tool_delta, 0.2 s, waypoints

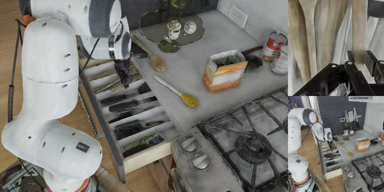R -78 849 826, 6 100 -7, 55 -9 -83, 21. Camera 762, 1 75 66, 100 -1 0

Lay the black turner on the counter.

R493459492501499519479
